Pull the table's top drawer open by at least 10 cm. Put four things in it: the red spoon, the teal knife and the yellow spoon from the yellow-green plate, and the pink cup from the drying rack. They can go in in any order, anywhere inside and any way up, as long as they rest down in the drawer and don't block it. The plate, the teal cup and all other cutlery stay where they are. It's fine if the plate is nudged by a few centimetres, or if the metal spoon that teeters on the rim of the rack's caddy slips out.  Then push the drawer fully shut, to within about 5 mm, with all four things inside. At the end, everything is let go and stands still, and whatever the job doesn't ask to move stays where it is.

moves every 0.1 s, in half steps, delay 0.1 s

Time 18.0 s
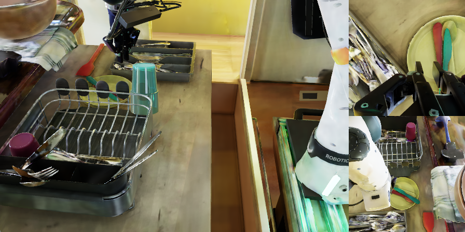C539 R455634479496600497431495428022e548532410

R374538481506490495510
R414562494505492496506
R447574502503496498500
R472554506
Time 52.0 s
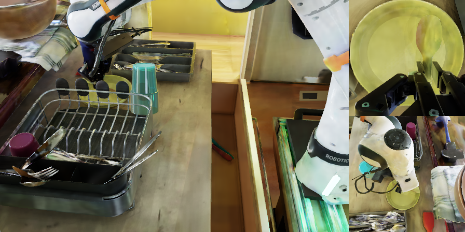C539 R438649467497600499446498416015e539542411

R677434558492530503490
R709470559491534504490
R715488555489536508490
R714496540491536512490
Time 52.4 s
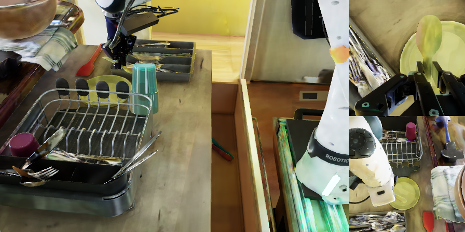C539 R460638479495600497434494425015e551529411

R711496530491536514490
R709498517491534514490
R709498509491534514490
R707500503492534516490
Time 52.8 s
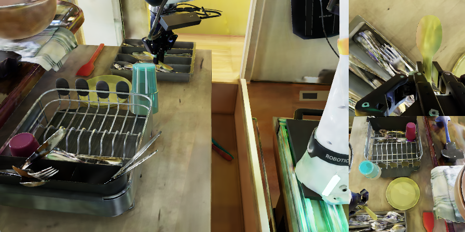C539 R491640487490599493421488440015e567519412

R704502500492534516490
R703504499494534515490
R700504498494534515490
R686518499495534516490
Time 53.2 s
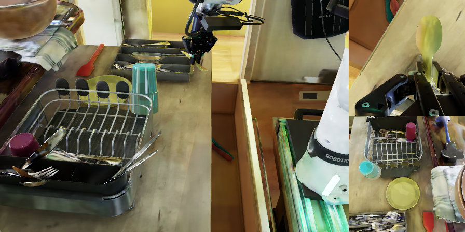C539 R522643490483598491412481456015e582513410

R672532500495534516490
R624570495496528515490
R580602493500522513490
R533624478503512510490
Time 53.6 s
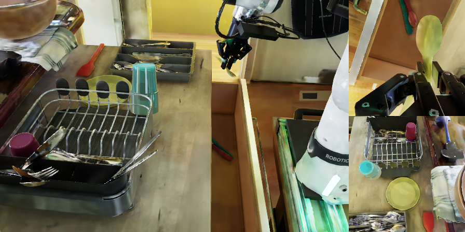C539 R547649489473596490408471473015e590511410

R509638468503506508490
R490634460506494505490
R479626456508484507490
R473610460513468508490
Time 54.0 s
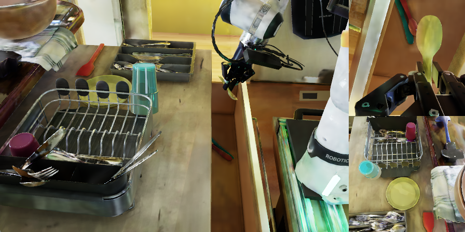C539 R548668481465593491410464476015e580515416

R468600464520456510490
R464590472527440510490
R462588479533428511490
R463588480530432507490
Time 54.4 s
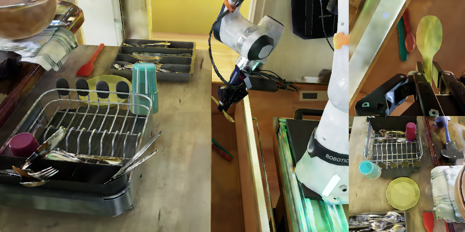C539 R543682471462592490421462453015e570522423

R467590479525440504490
R474592479511462494490
R478592477502480486490
R486592478491500472490
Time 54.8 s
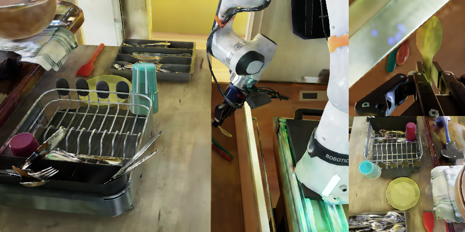C539 R539694463462592487438465430015e562529428

R491590474484514462490
R499578478483520460490
R506568485486520461490
R514554495491516467490
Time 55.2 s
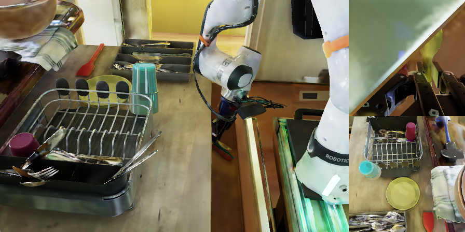C539 R538705456476595480429469436015e553538430

R517544500493514470490
R513530510497510480490
R509518518500506487490
R502510523502504493490
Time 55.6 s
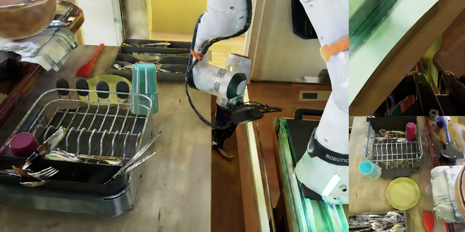C539 R541711452486596475422474443015e548542429

R501506524504502495490
R501504524
R499504523
R499504518
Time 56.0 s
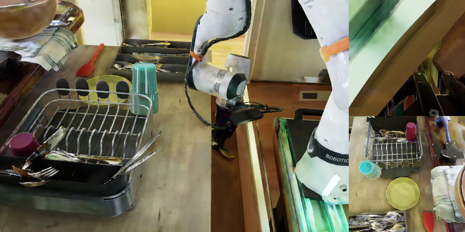C539 R541712454487596476421475444015e547543429

R498504511
R501504504
hold
hold
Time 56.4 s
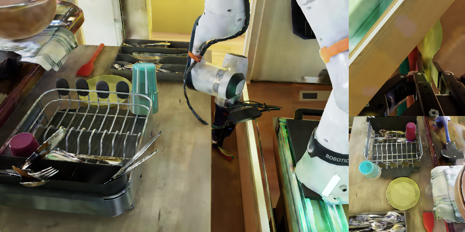C539 R541712456489597477421477443015e547544429

hold
hold
hold
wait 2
R499498498498500501514
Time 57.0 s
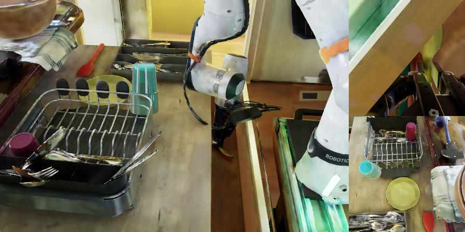C539 R541712456489597477421478443015e546544429

R499498498498500501510
R498480511506488511510
R497464522510474520500
R495432544518458534500
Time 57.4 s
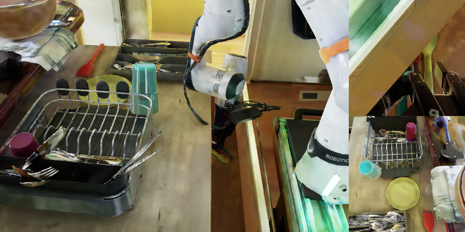C539 R541712456489597477423477440025e547544429

R494404559526450545500
R503382565525456544500
R512368563523464538500
R518362554513478525500
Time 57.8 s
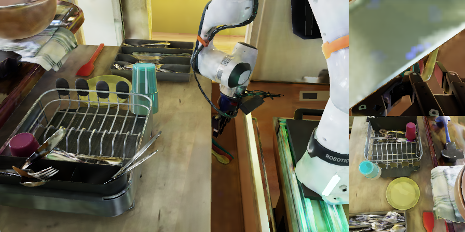C539 R541703467478597485442475422025e555537430

R520362547507488512500
R518366541500498503500
R516368538496508495500
R508366531495508494500
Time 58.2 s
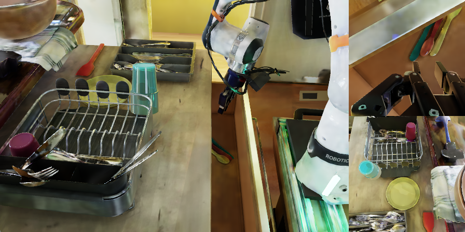C539 R546685480476597490448478417025e566525426

R500360527495504494500
R483342520498488497500
R472324516500474500500
R434322505501464502500
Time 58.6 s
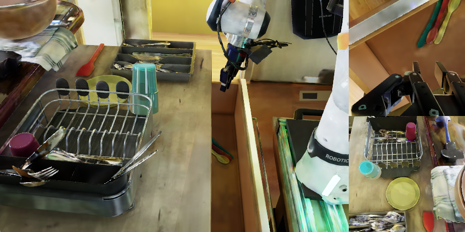C539 R546666488483598490448483416025e577517417

R402324496502460503500
R361354477501462502513
R335382463500462500513
R317410454500464497520
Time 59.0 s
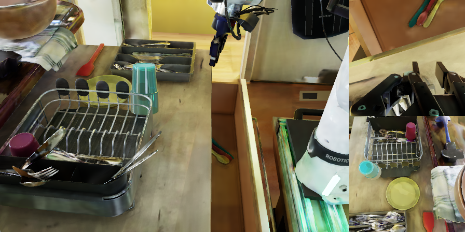C539 R531641489484598490466485407031e587511408

R310428452501466494511
R309438455501466494517
R312442458502468493511
R313448452501466492517
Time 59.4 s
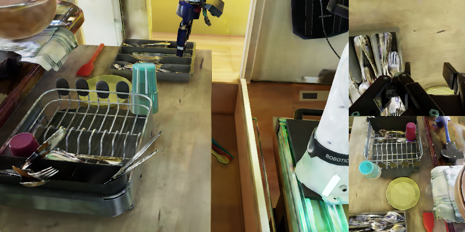C539 R502628481485598491482488402050e583512406

R314450444503466490511
R318456426503464490518
R322462411503462490511
R332470391503460490512
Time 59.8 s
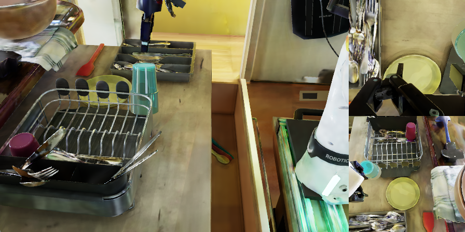C539 R475619471488599492499491400068e572515406

R339476378504460489505
R355482361506460491500
R366488350506460491500
R381496337506462491500
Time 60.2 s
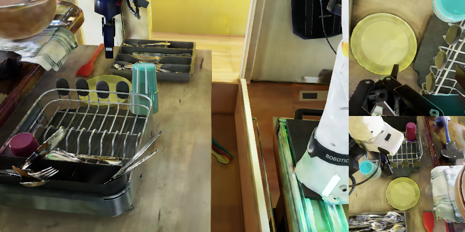C539 R451615451492599493519495402077e561520403

R394500330504462492500
R406506323504462492500
R414508320506462491500
R417510318506464491500
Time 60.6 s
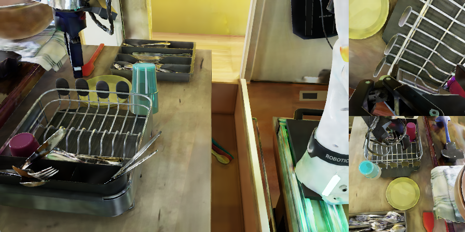C539 R435614424494600496538498408077e553524397

R418512316506464491500
R419514321506464491500
R421514327506466491500
R432512361504472492500
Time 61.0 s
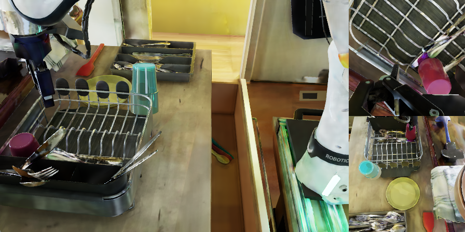C539 R423615395497600499555501416077e545530390

R443512393502478493500
R461510441501486494500
R477506475500492493500
R489504496498496494500
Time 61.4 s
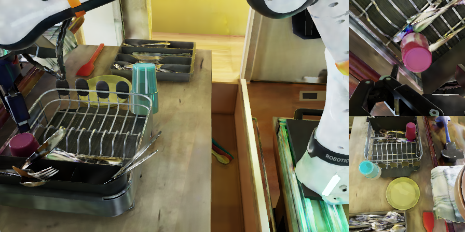C539 R416616378498600501563502422077e538538385

R497502500498498494500
R500502500498498494500
R503502498498498494500
R500502497
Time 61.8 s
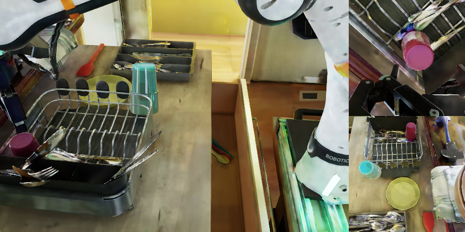C539 R415616378499600501563501422077e536541385

R499504496
R500502497
hold
hold
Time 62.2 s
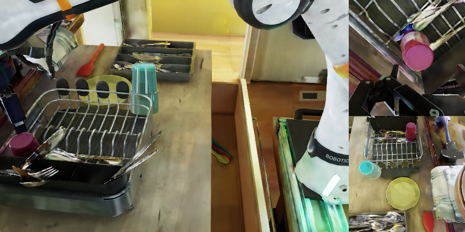C539 R415616378501600500563500423077e534543385

hold
hold
hold
hold
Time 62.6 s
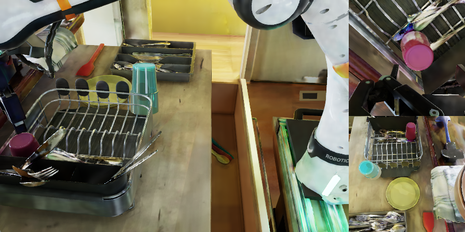C539 R415616378501600500564500423077e534543385

R494522499
R486546501
R483568500
R476584501
R476582501
R477574499
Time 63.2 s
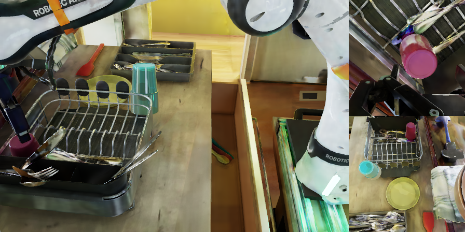C539 R414625378503600500564498423077e532546385

R482560499499500506500
R486548498499500506500
R492530499499500506460
R497516500500500507460
